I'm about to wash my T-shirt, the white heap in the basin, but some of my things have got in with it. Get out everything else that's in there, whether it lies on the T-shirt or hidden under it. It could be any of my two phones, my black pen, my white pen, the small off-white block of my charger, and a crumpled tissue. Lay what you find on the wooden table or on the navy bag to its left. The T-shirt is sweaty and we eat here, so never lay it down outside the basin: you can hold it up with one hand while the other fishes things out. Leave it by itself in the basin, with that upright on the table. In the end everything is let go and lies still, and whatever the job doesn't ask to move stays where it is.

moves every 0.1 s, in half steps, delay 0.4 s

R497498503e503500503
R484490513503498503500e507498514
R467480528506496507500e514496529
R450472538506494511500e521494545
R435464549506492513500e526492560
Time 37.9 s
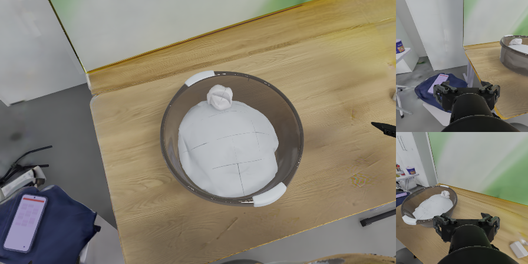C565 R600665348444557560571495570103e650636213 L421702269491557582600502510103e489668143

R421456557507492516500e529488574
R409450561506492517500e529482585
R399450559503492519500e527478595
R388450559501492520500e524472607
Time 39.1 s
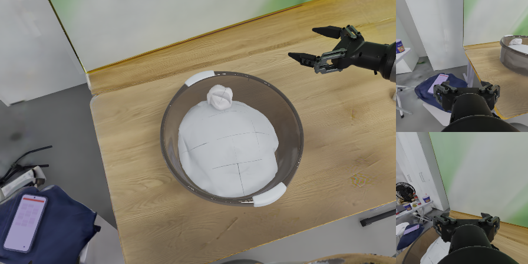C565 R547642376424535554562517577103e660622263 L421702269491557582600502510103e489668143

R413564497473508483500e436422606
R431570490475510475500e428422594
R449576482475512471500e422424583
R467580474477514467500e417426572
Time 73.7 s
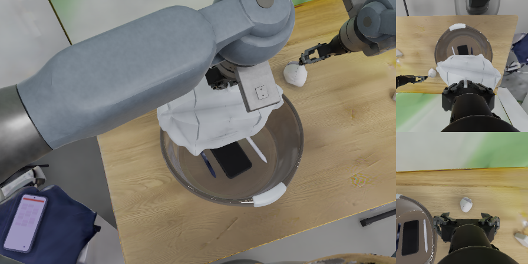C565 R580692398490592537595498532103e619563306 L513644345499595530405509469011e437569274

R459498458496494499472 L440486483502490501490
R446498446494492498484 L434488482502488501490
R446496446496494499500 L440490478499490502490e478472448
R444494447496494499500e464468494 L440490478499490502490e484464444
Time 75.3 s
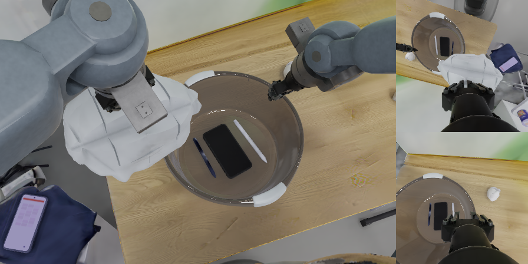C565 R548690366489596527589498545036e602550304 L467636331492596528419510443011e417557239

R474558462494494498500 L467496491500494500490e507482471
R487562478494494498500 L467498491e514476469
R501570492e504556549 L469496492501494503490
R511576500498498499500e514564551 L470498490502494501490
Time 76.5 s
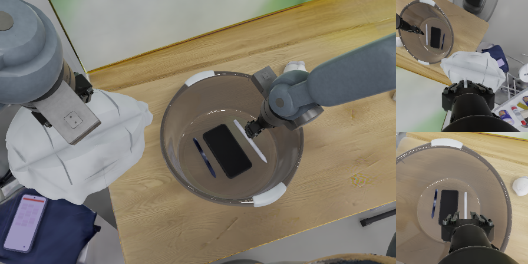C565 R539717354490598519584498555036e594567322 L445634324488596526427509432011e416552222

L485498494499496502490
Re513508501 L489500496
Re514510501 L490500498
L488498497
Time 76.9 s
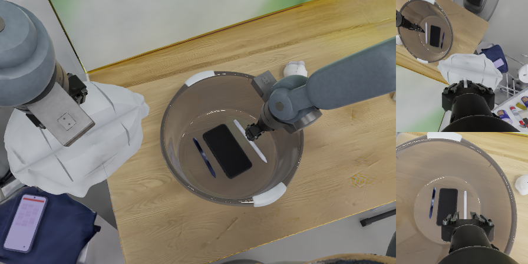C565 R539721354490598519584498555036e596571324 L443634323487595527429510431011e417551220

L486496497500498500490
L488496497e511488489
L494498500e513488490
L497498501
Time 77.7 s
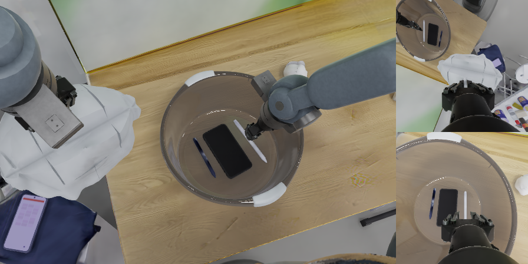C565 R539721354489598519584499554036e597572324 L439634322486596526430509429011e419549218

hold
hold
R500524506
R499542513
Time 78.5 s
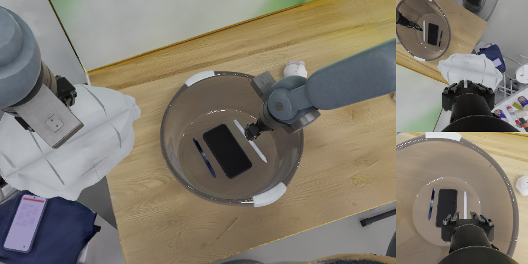C565 R539724355490598519584498555036e597574325 L439634322486596526430509429011e419549218

R497514501e504516506
R498512499
R497512501
R499512502
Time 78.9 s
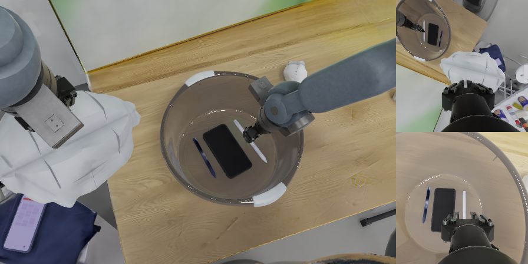C565 R539731356490598519584498555036e594579328 L439634322486596526430509429011e419549218

R499510502
R497510501
R498510499
R496508499
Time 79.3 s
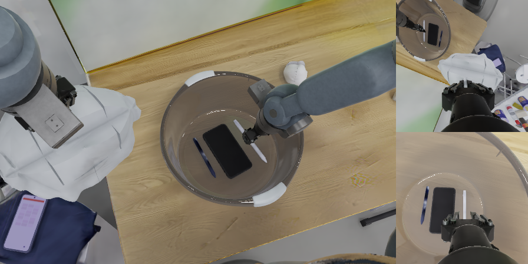C565 R539733356490598519584498554036e594582329 L439634322486596526430509429011e419549218

R496504500
hold
hold
hold
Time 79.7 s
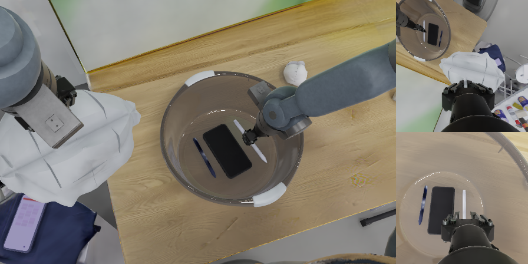C565 R539735357490598519584498554036e593583330 L439634322486596526430509429011e419549218

hold
hold
R501502498499498502465
R501500498499498502465
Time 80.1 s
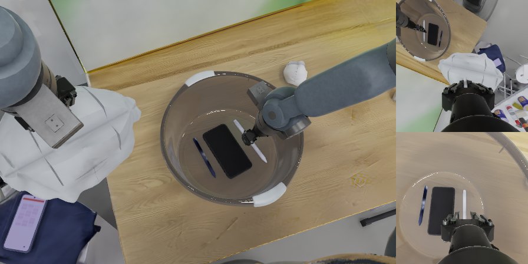C565 R539735357490598519584498554036e593583330 L439634322486596526430509429011e419549218

R503500499500500500475
R500500500500500500491
R500500500500500500491
R500500500500500500491
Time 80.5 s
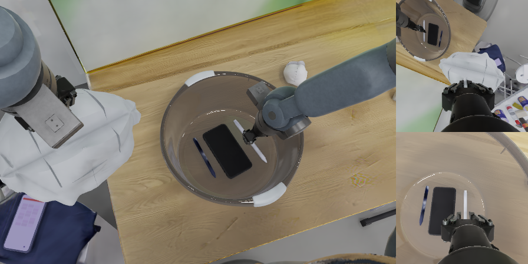C565 R538736357489598519583499555018e593583330 L439634322486596526430509429011e419549218

hold
hold
hold
hold
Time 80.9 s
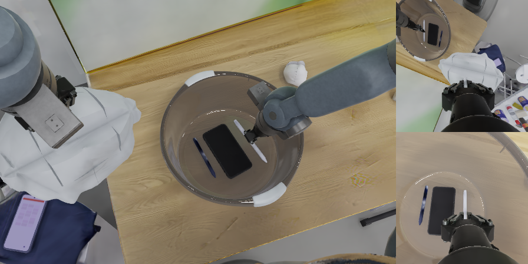C565 R539736357489598519583499555011e593583330 L439634322486596526430509429011e419549218

R493452495
R486406492
R476378495
R478380491
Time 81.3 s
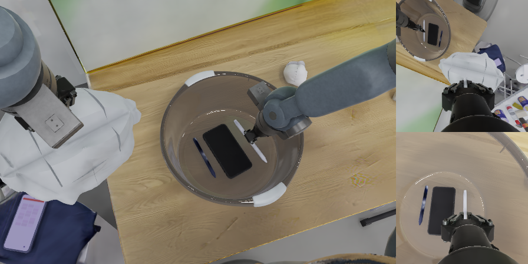C565 R539736357489598519583499555011e594582330 L439634322486596526430509429011e419549218

R480380490
R480380492e539444447
R502386501e553454442
R524392510
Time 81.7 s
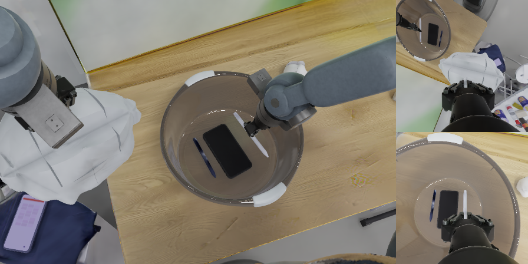C565 R537719355489598518584499555011e598572324 L439634322486596526430509429011e419549218

R552434521
R562472527
R571494526e533492470
R543492522e501476477
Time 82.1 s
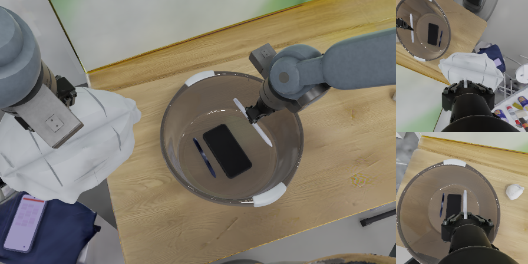C565 R536696354489598518583499555011e606561313 L439634322486596526430509429011e419549218

R547494523
R559496526
R572498529e519492475
R545496522e486472481
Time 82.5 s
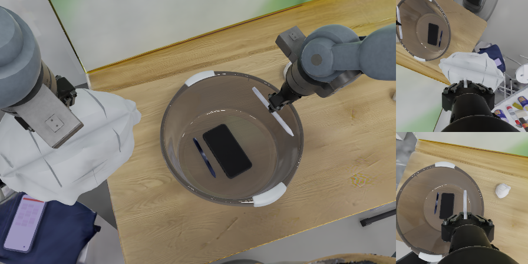C565 R547690358489598518583500555011e616559305 L439634322486596526430509429011e419549218

R551494525
R561496526
R572498531e505490483
R545496522e473472491
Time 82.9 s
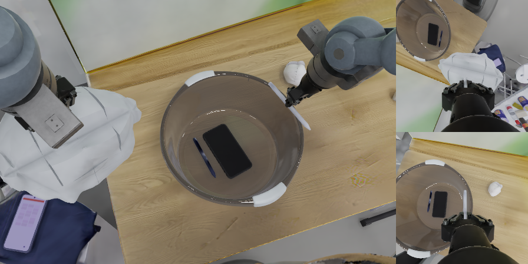C565 R557690361488598518583500556011e619558301 L439634322486596526430509429011e419549218

R551494525
R561496526
R574498532e491490494
R549496524e465476501
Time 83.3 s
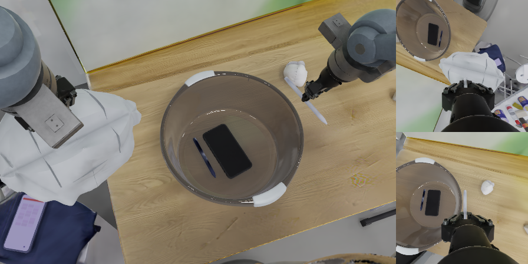C565 R569690366488598518583500555011e620556298 L439634322486596526430509429011e419549218

R553498523
R562504523
R574506530e481496510
R549500524e457482515
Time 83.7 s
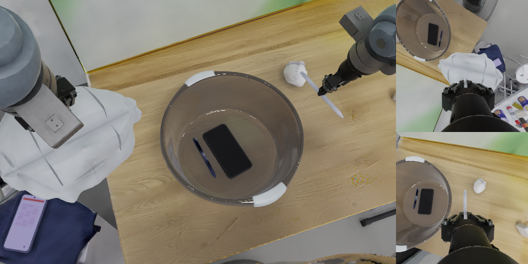C565 R580690371488598518583500555011e619554297 L439634322486596526430509429011e419549218

R550514520
R552530521
R566540522e493524534
R543524517e476508527
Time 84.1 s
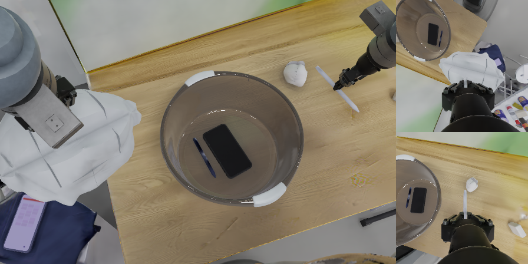C565 R590690374487598518583500555011e616552297 L439634322486596526430509429011e419549218

R533534513
R525552512
R531568508
R520544508
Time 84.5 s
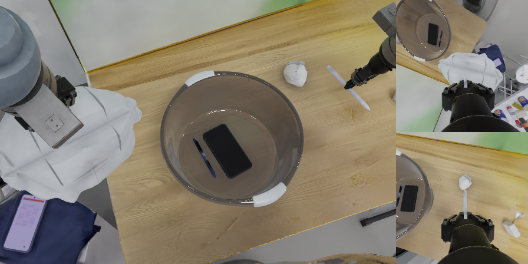C565 R601696378488598519583500555011e613555303 L439634322486596526430509429011e419549218

R512546509
R509558510
R513574501
R510550502
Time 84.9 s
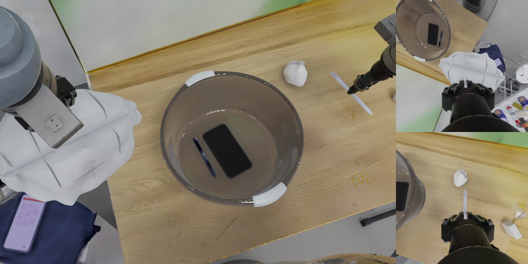C565 R606705380489598518583499555011e613560308 L439634322486596526430509429011e419549218

R507546505
R507548509
R508552501
R507542503
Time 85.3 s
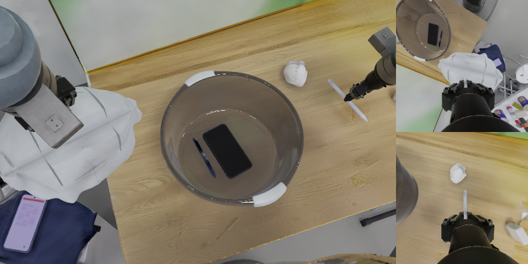C565 R608718381489598518584499555011e615569314 L439634322486596526430509429011e419549218

R504530506
R503524503
R503520503
R501518503
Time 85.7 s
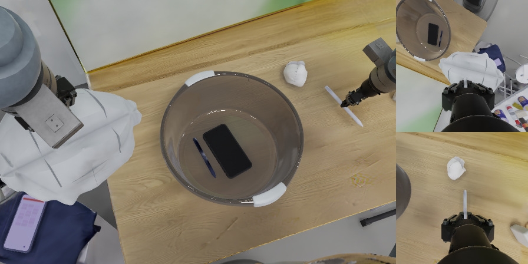C565 R609727382489598518583499555011e615576318 L439634322486596526430509429011e419549218

R500514504
R500510504
R501510503
R501510503
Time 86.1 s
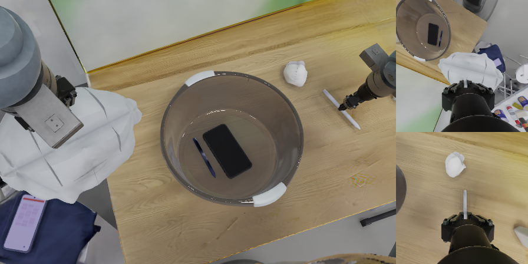C565 R610732382489598518583499555011e615580320 L439634322486596526430509429011e419549218

R501510503
R500508504
R501504503
hold
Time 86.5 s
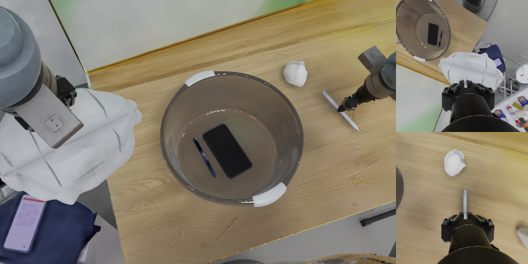C565 R610734382489598518583499555011e615582321 L439634322486596526430509429011e419549218

hold
hold
hold
hold
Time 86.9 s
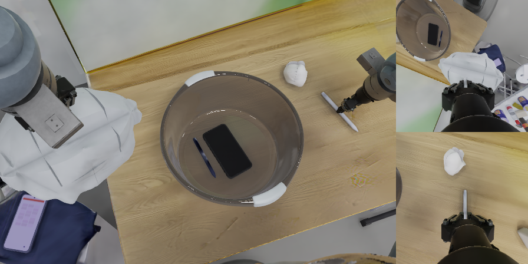C565 R610736382489598518583499555011e615583322 L439634322486596526430509429011e419549218

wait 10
R500500500501502498540
R500500500501502498540
R497500497498500499540
R496500499498500499540
R498500499500500500540
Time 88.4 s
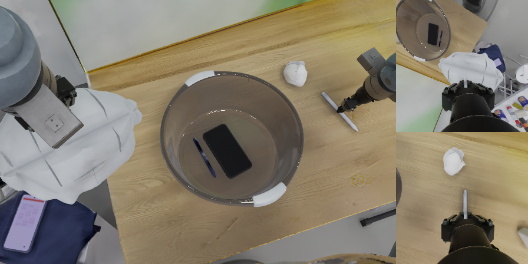C565 R611736382489598519584498555013e615583321 L439634322486596526430509429011e419549218

R502500501500500500540
R503500499500500500528
R503500499500500500515
R503500499500500500505
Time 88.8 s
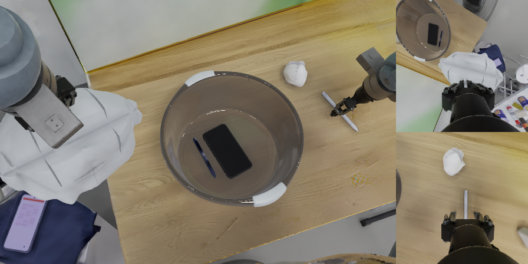C565 R610736382489598519584499555067e615583322 L439634322486596526430509429011e419549218

hold
hold
hold
hold
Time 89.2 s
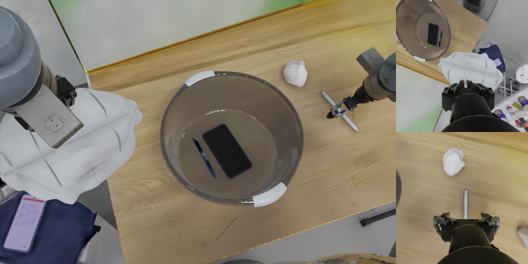C565 R610736382489598519584499555103e615582321 L439634322486596526430509429011e419549218

R496454499
R494408498
R475388497
R460392488
R451398478
R446398478502502501500
R438408473
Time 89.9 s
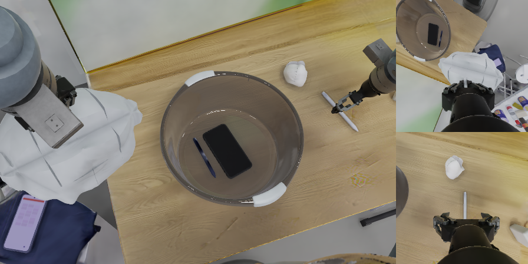C565 R610724382490598519584498554103e615574317 L439634322486596526430509429011e419549218

R427416467
R427442467
R432462471500500500500e450456480
R435472470e444462484
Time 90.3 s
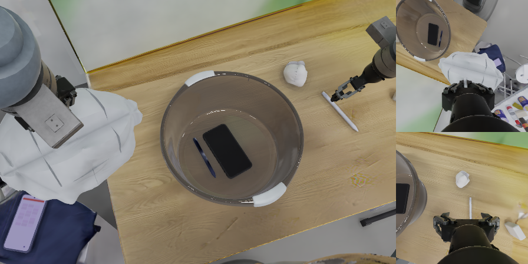C565 R600703379490597520584498554103e612558307 L439634322486596526430509429011e419549218

R461482480
R457492478
R446496474500502500500
R426492468e447476492
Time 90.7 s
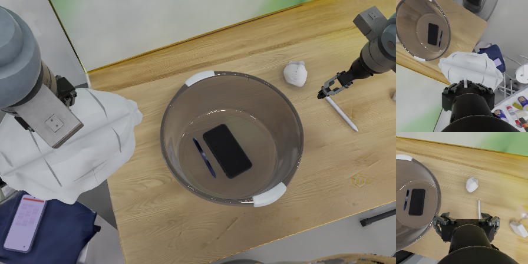C565 R587692373489597520585498553103e605548300 L439634322486596526430509429011e419549218

R455496478e454482497
R457500478
R445504471
R427502467
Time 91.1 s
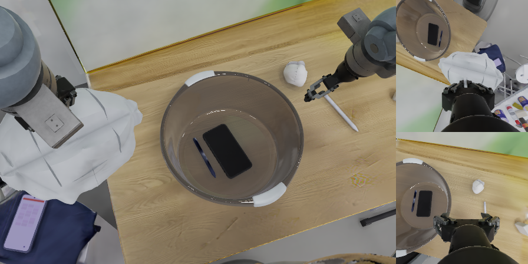C565 R577690369489597521585498552103e599544299 L439634322486596526430509429011e419549218

R456504476
R458504477
R444504473
R427502467500500500500
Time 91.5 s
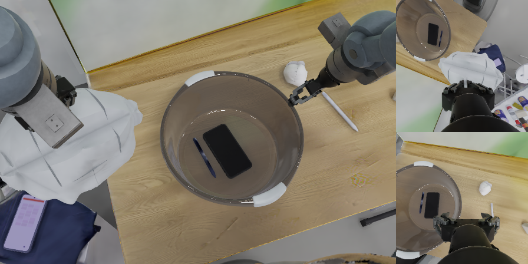C565 R566689365490597521585498552103e591541298 L439634322486596526430509429011e419549218

R455504478e503502503
R458504477e512506507
R444504473
R426502464
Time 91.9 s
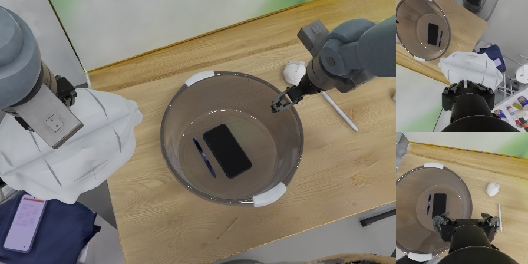C565 R555689361489597521585498552103e586540297 L439634322486596526430509429011e419549218

R455504478e508510512
R457508478e522516520
R444510473
R428510465
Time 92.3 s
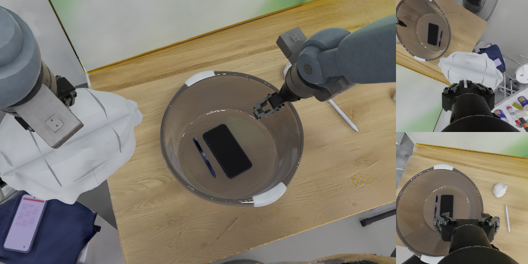C565 R546689357489597522586498551103e584540298 L439634322486596526430509429011e419549218

R458508477e527526530
R463526479e553554556
R457544478499502502500
R445554471
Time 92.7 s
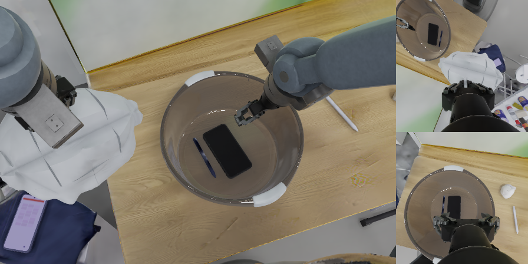C565 R534689352490597522586498551103e584543301 L439634322486596526430509429011e419549218

R466562478e506576565
R484572487e504574560
R495572491
R494548493
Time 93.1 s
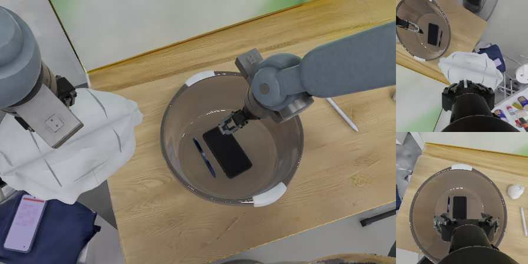C565 R525695348490597523586497551103e589552311 L439634322486596526430509429011e419549218

R497540497e512550530
R496538500e522558530
R500540494
R497530497
